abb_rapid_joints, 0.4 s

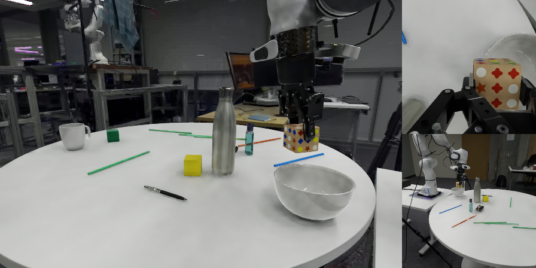R joints 12 -20 2 -160 -6 132 -28, 319 56 162, -13 -15 -98, -72 69 -1, 54. Camera 196 605 285, 57 -78 -24, -81 -59 0
MoveAbsJ [11.6,-19.6,1.7,-160.5,-6.4,131.9,-28.4], vmax, fine, tool0;
g_MoveTo 53.9;

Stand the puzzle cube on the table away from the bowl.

MoveAbsJ [7.9,-15.7,-2.4,-153.3,-8.5,128.6,-34.1], vmax, fine, tool0;
g_MoveTo 13.6;
